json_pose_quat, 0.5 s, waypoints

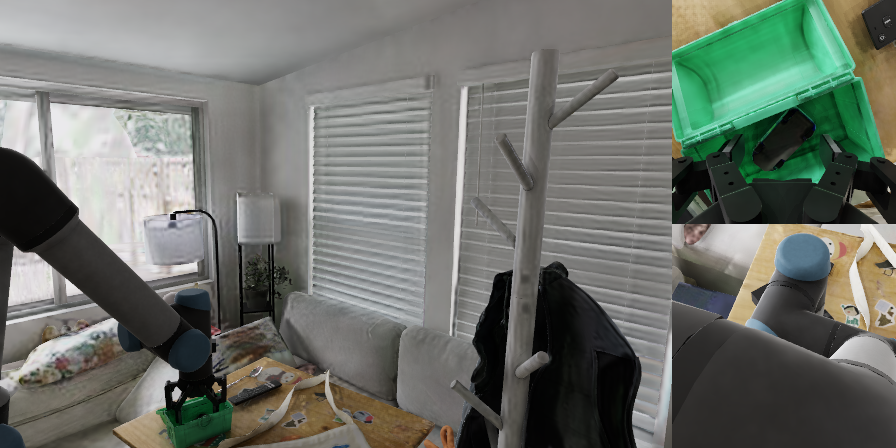R 406 152 42, 1 -1 -100, 86 -50 1, 67. Camera -35 -736 632, 70 70 -14, 71 -71 1
{"arm": {"position": [0.406, 0.152, 0.042], "rotation": [0.004, 0.867, 0.498, 0.002], "gripper": 0.067}}

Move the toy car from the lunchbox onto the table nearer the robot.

{"arm": {"position": [0.405, 0.151, 0.038], "rotation": [0.002, 0.893, 0.451, 0.002], "gripper": 0.040}}
